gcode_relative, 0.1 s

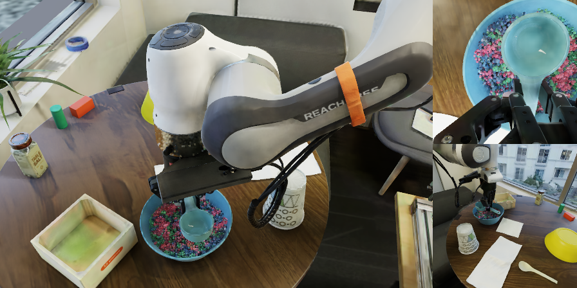R 608 155 92, -1 2 -100, 81 58 1, 24. Camera 438 521 651, 22 -67 -71, -95 -31 0

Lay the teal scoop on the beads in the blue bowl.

G91 G1 X-0.2 Y0.1 Z-3.4 A0.0 B0.0 C0.0 S0.3
